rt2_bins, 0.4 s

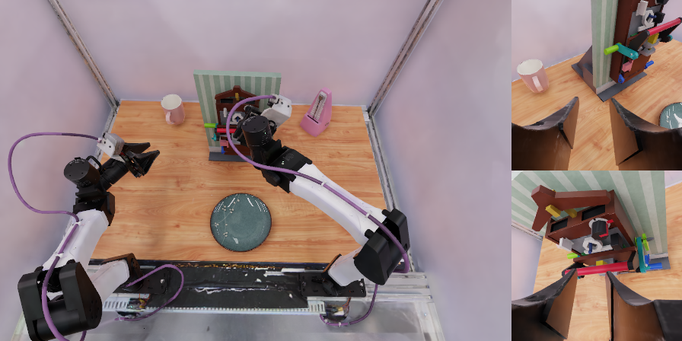R 379 -31 316, 95 15 -27, -1 -86 -51, 34. L 332 253 255, 80 -60 4, -60 -80 -1, 38. Camera -120 -49 917, 50 -1 -86, 1 -100 2

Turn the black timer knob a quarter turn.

0 121 128 130 115 129 128 152 128 128 128 128 128 128 143
